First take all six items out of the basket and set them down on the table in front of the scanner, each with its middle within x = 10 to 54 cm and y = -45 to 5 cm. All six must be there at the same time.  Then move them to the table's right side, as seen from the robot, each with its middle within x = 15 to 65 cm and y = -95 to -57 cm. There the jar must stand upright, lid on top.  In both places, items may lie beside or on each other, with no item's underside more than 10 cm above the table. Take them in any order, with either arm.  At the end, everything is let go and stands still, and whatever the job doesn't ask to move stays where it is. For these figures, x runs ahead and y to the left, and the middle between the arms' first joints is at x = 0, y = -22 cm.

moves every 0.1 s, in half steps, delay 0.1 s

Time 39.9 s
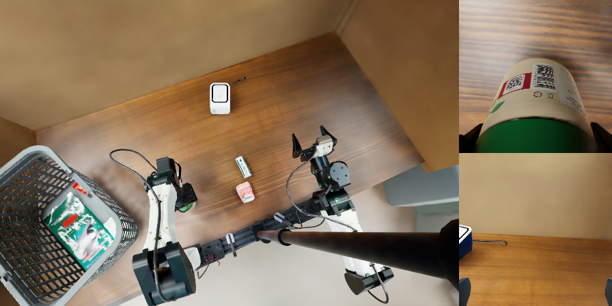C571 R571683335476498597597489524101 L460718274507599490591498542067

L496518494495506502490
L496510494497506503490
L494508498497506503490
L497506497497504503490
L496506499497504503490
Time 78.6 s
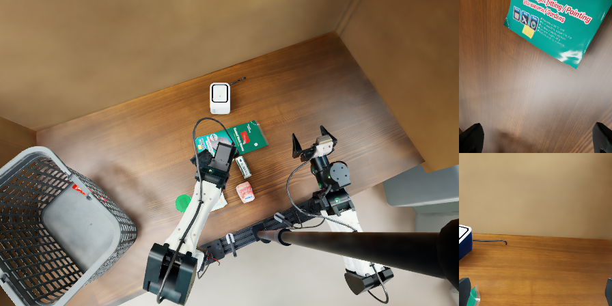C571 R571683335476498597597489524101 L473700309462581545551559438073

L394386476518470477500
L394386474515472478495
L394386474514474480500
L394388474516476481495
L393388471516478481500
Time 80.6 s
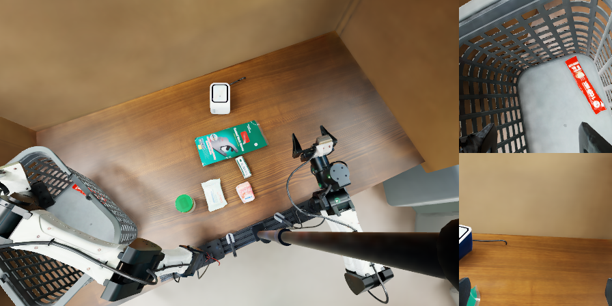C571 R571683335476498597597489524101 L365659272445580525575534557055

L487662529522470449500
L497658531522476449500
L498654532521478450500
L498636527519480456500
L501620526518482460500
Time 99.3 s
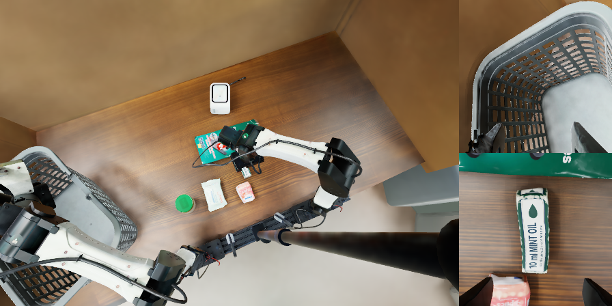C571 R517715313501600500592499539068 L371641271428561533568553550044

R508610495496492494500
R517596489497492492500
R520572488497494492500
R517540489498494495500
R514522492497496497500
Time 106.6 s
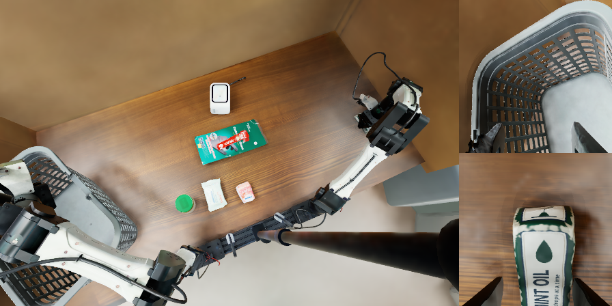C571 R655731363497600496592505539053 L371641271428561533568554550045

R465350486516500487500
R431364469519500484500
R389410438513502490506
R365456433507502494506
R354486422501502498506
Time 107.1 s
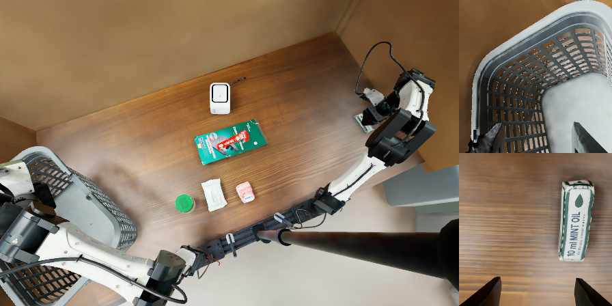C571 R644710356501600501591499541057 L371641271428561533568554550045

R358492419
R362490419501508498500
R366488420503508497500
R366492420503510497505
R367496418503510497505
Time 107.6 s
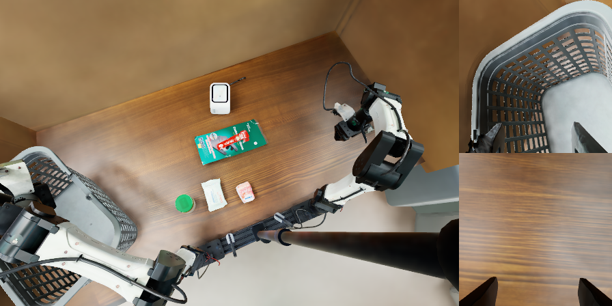C571 R613710339500600499590501544062 L371641271428561533568554550045

R368498419503512497506
R371500418503514497500
R372502414501516496505
R373504412501518496500
R376506411501520496500
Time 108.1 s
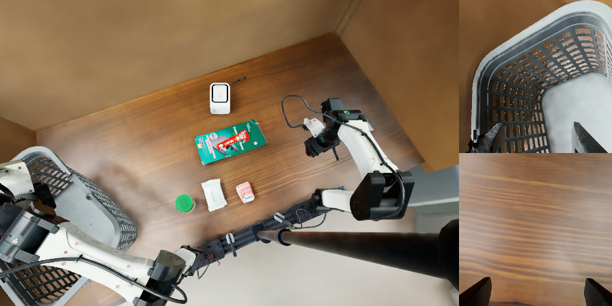C571 R584710324500600500588500548071 L371641271428561533568554550045

R380508411501524498500
R382510411501526498505
R384510412501528498505
R384510412501528498506
R382512418500530496500
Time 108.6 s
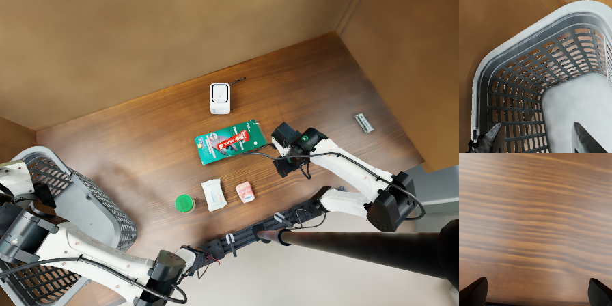C571 R555711306501600499586499550077 L371641271428561533568554550045

R379506430503530499500
R377500435506528502500
R401498446505524504500
R422498459505522504500
R436496467505518504505
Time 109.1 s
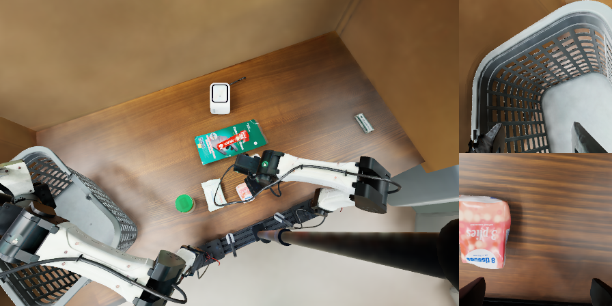C571 R531714291504600497589497545080 L371641271428561533568554550045

R435496468505514504505
R457496479505510504500
R478496491505510504500
R492494499505508504500
R493494502505504504500
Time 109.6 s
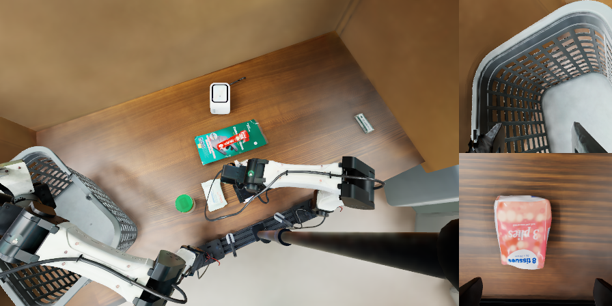C571 R523714286504600498591497541084 L371641271428561533568554550045

R493494502505502504500
R494494500505502504500
R495494502
R497494503
R498494506
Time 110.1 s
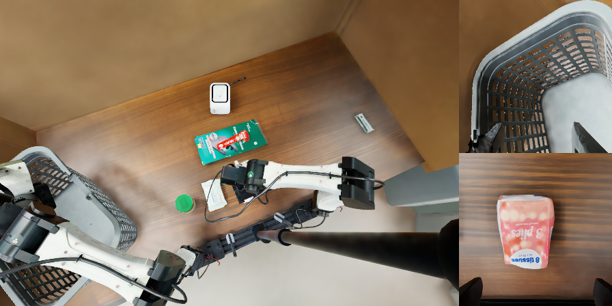C571 R522714285503600498592498539084 L371641271428561533568554550045

R499494504
R499494504
R499494502
R499494502
R498496499
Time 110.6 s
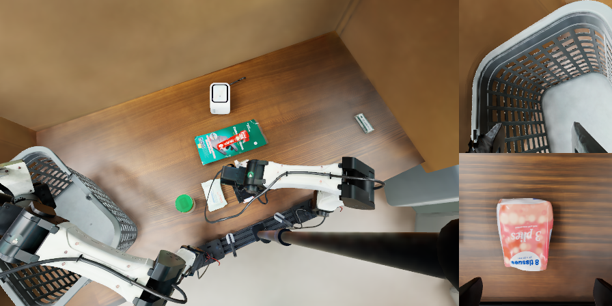C571 R522714286503600500592497539084 L371641271428561533568554550045

hold
hold
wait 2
R495518502
R489536502
R490566503
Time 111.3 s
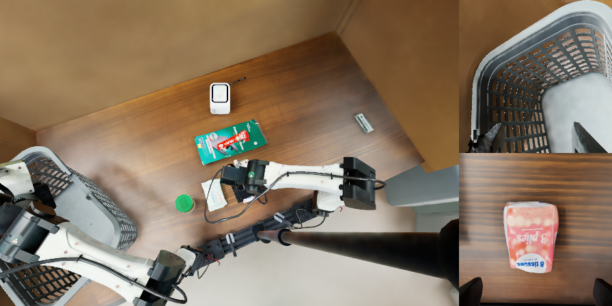C571 R520714286499600501592501539084 L371641271428561533568554550045

R499598502496500488500
R520612497495500481500
R530604494495500481500
R532580495496500483500
R532566495496500483500
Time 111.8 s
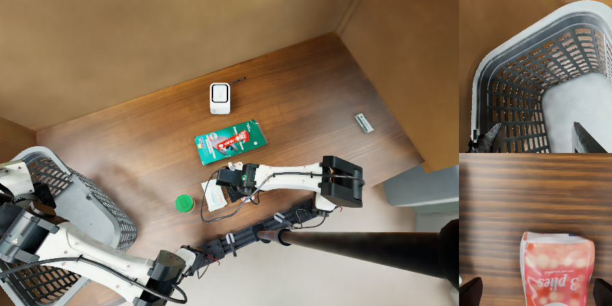C571 R515726287495600501592504539084 L371641271428561533568554550045

R534550494496500483500
R534540494495500485500
R532534495497500486500
R532532495497500486500
R532532495497500486500
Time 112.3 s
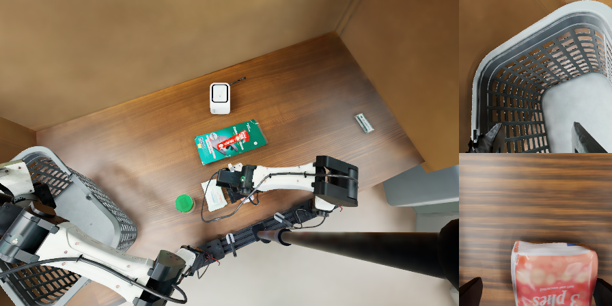C571 R515730287496600501592503539084 L371641271428561533568554550045

R532532495497500486500
R525526497496500488500
R513514499498500493500
R506506500
R504502500
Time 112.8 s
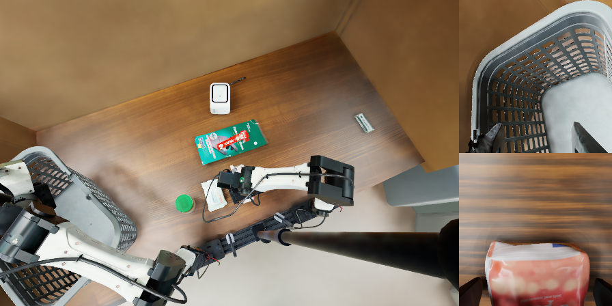C571 R518733287502600500592498539084 L371641271428561533568554550045

R504502501
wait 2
R503502499498500499460
R501500498500500500460
R501500498500498500460
R500500500500500500460
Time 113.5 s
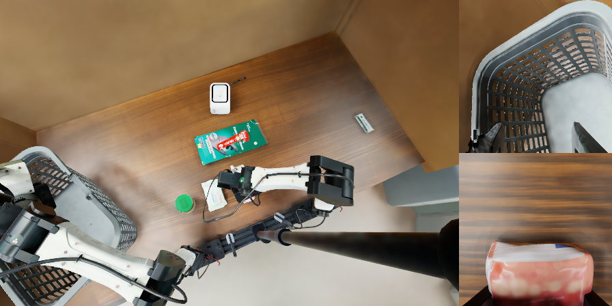C571 R519733287502600500592498539053 L371641271428561533568554550045

R502500501500500500460
R500500500500500500460
R506472502
R510444506
R540420529
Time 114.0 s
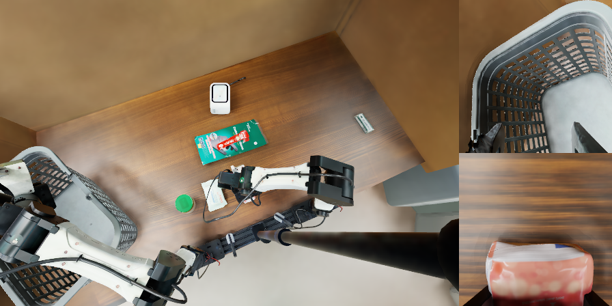C571 R521733286506600499592495539052 L371641271428561533568554550045

R551402556502498516490
R580422576504498519490
R610460577502494511490
R625484576502490507490
R627488577502486505490
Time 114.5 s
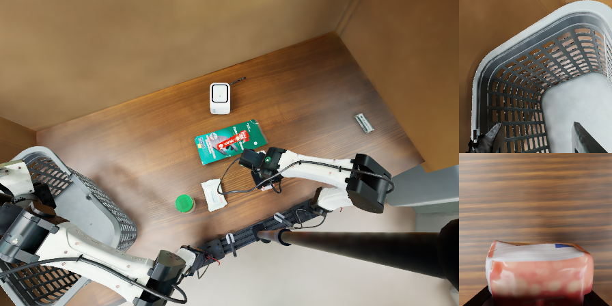C571 R540722299504600498594497533052 L371641271428561533568554550045

R625486576503482508490
R625488576504480506490
R627490577502478505490
R629490578502476505490
R628490580505474504490
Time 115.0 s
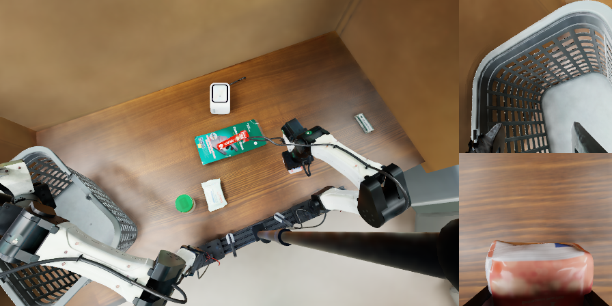C571 R569721315502600497596499528052 L371641271428561533568554550045

R625490583505472504490
R625484593507472505490
R627482603509474504490
R629484604510476502490
R632486603511478500490
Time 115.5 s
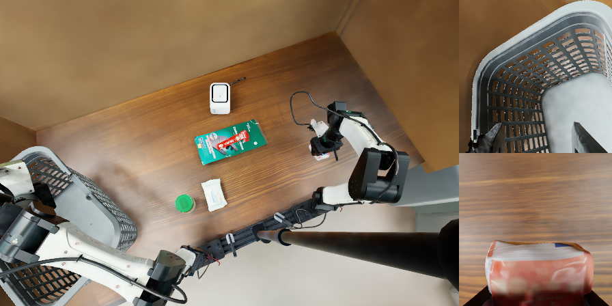C571 R597722329500600493595502531052 L371641271428561533568554550045

R634486601511480500490
R639484601511484500490
R637492596509486499490
R634500591507488498490
R603528572507488498490
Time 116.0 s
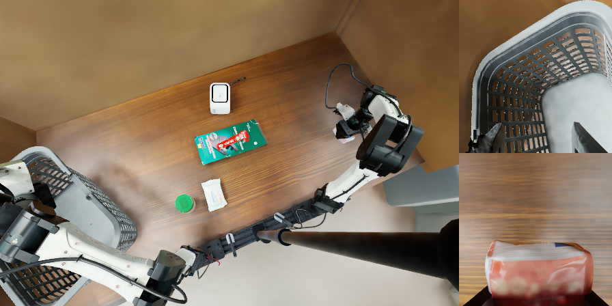C571 R626723348499600496594503535052 L371641271428561533568554550045

R577550556507490498490
R542550536504492500490
R526538527505494498490
R517512524508496497490
R514498520508498497490
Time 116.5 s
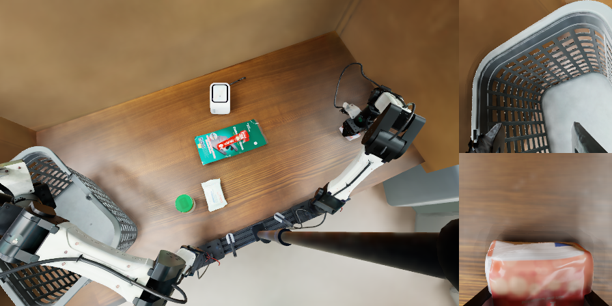C571 R637733354498600495592504539052 L371641271428561533568554550045

R510498513
R508498512
R508498512
R508498512
R508498512
R509496510
R506496507
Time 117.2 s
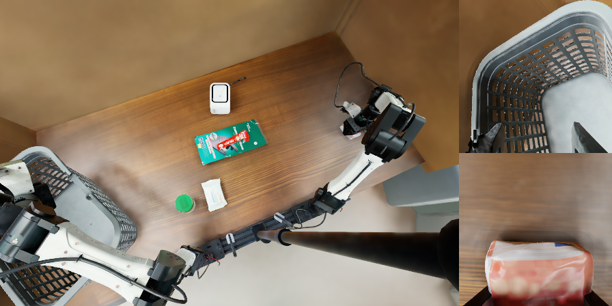C571 R638734356499600497592502539052 L371641271428561533568554550045

R503496503
R501496503
R501496503
hold
hold
hold
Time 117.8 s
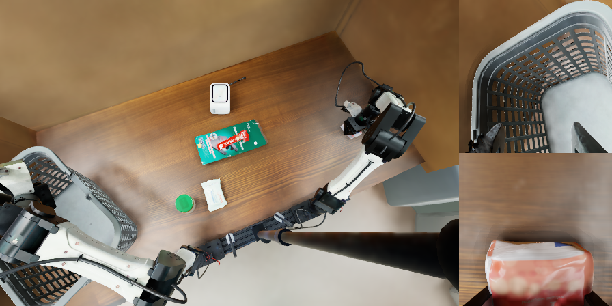C571 R638733356499600498592501539052 L372641271428561533568554550045

hold
R500498500500500500520
R500496500500500500520
R500496500500500500516
R498494499
R498466499
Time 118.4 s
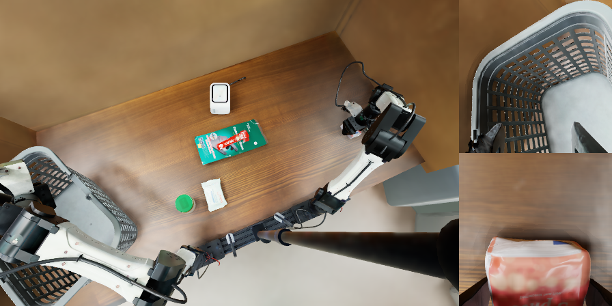C571 R639733357500600498592501539070 L372641271428561533568554550045

R500438500
R499394502
R498356506508500497500
R459360490511500494500
R421382476514500491500
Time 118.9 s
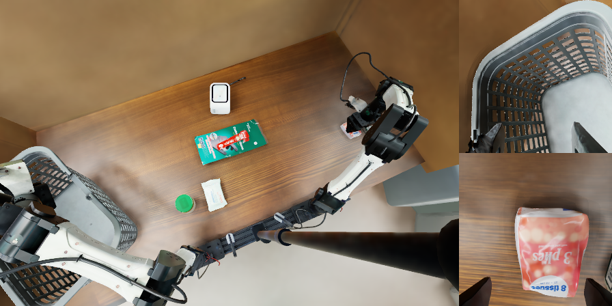C571 R637720355497600493592506539070 L372641271428561533568554550045

R378432450508502495500
R350476433
R347500426499506502506
R350502427500510500506
R352498428503512499505
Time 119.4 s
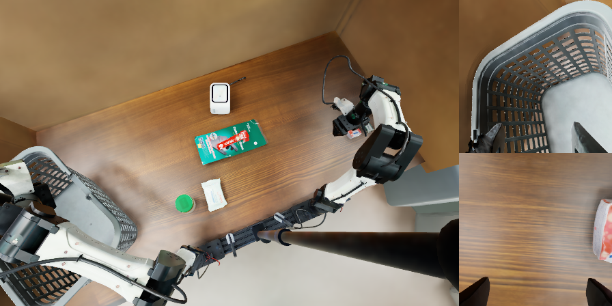C571 R613709344500600496590502543074 L372641271428561533568554550045

R354500428504512500500
R357502427503514499500
R357504425502516501500
R360506424502518501505
R361508421500520500505
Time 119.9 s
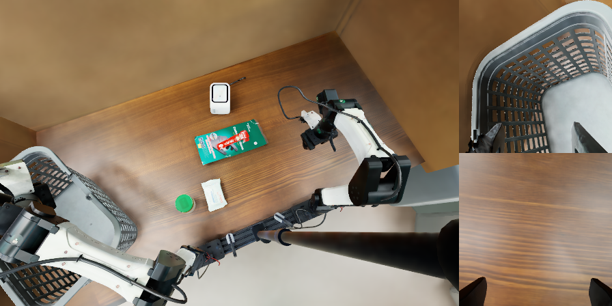C571 R582709331501600498589500546079 L372641271428561533568554550045

R363508421500522500500
R365510422500524500500
R368510421502526501500
R367510423500526500500
R368512425498526499506
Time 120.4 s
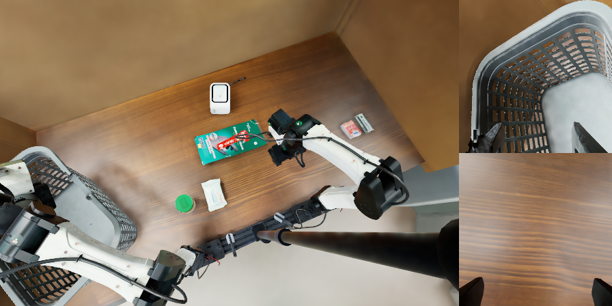C571 R552710316502600499588499547082 L372641271428561533568554550045

R363508432500524500506
R359504432501524503505
R359504432501522503500
R360506431501520503500
R361506431502518501500
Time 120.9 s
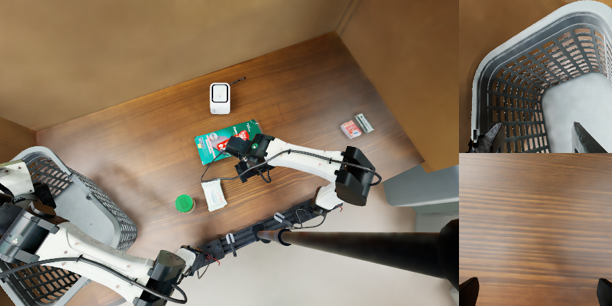C571 R522712302503600499590498543089 L372641271428561533568554550045

R368506432500518500505
R375506435500516500505
R402506443500514500500
R422506453500512500500
R437504458499510497500
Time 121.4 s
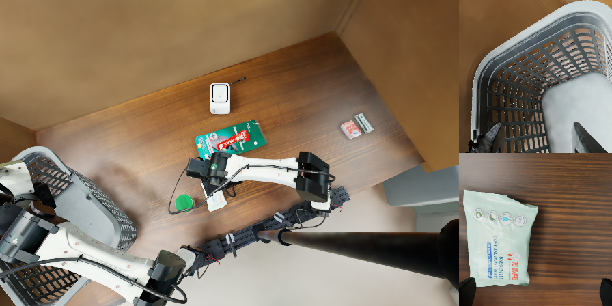C571 R494714291501600500592499540093 L372641271428561533568554550045

R438504461501508498500
R459504467500506500500
R483504476
R499502487
R500502489
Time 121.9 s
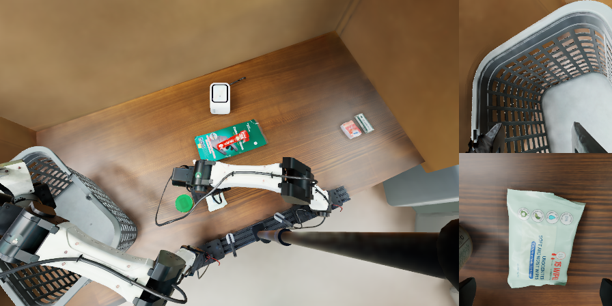C571 R485714286501600500593499537093 L372641271428561533568554550045

R500502489
R500502489
R502502490
R501502492
R501502496
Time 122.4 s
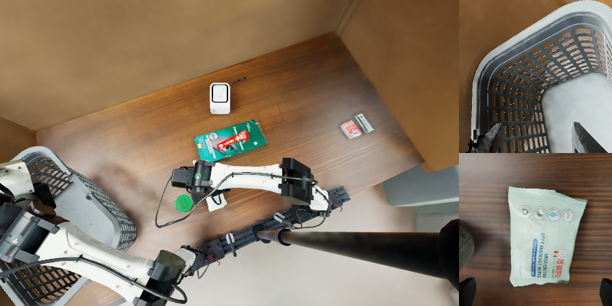C571 R485714285501600500593499536093 L372641271428561533568554550045

hold
hold
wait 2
R503530503500508500500
R506558507500516500500
R515592506500518496500
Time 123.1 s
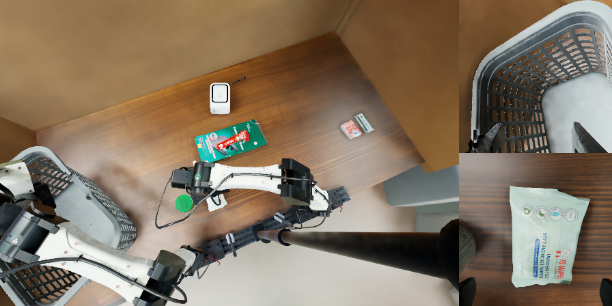C571 R484716285500600500594500534093 L372641271428561533568554550045

R524610505499518491500
R523596507499514491500
R526576506499508491500
R519542507500506496500
R516522508
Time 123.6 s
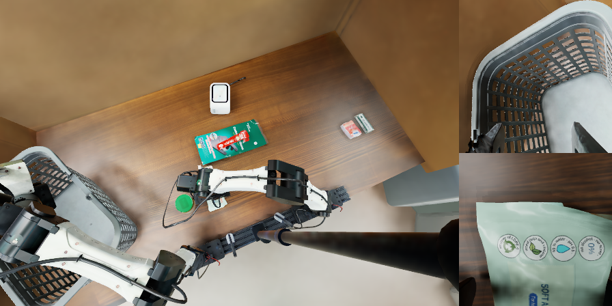C571 R485732285501600500596499527093 L372641271428561533568554550045

R514514508
R514512508
R514512508
R514512508
R511508504
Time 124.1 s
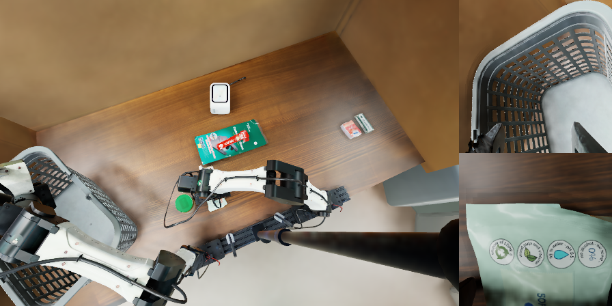C571 R486733285501600500596499527093 L371641271428561533568554550045

R510506502
R510506502
R510506502499500497460
R510506502499500497460
R510508502499500497460
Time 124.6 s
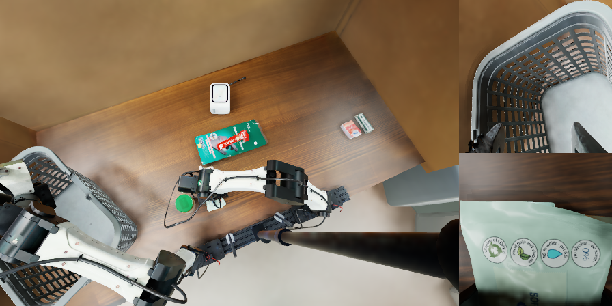C571 R486733285501600500596499527073 L371641271428561533568554550045

R510506502500500496460
R510506502500500496460
R510506502500500496460
R513480505
R517452507
R551426524
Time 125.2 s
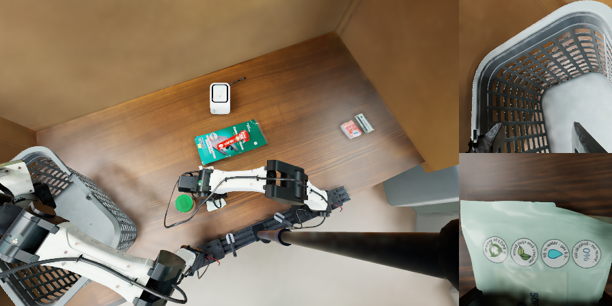C571 R487733285503600499596497527065 L371641271428561533568554550045

R568402541502498507490
R595406560501494513490
R606424569502490516490
R619454570504488512490
R620470566503486510490
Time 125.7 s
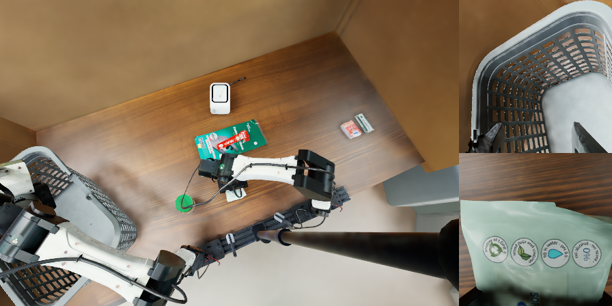C571 R509724294507600498597494524065 L371641271428561533568554550045

R622472567503484510490
R619470570504482512490
R619472570506480513490
R619476570506478511490
R621478570506476511490
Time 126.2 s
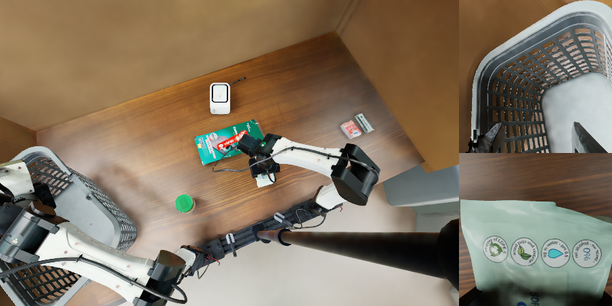C571 R539722308506600496597495523065 L371641271428561533568554550045

R621480570507474509490
R623480571507474509490
R623480571506472507490
R627482571507470505490
R627482571507468505490
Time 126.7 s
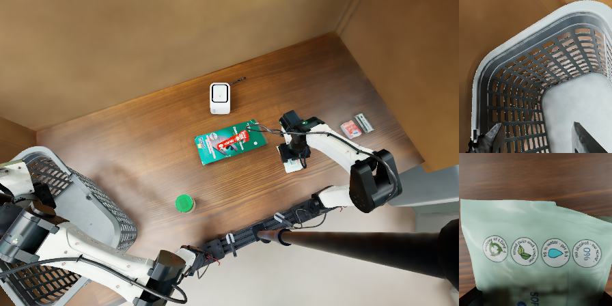C571 R567722322503600495597499523065 L371641271428561533568554550045

R628482573507468505490
R627482581507468503490
R629480587510468502490
R633480588510470502490
R633490588511472500490
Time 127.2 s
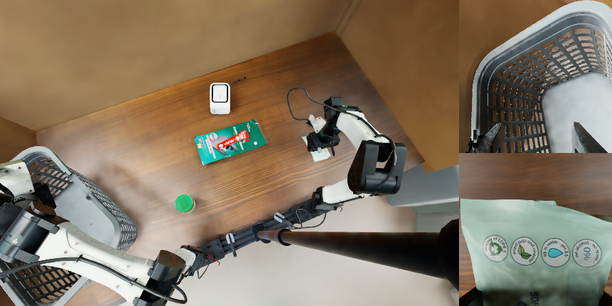C571 R596722334500600493596502528065 L371641271428561533568554550045

R629498587511474500490
R600524569509476499490
R575542557510478497490
R539540537507482498490
R524530526505486498490
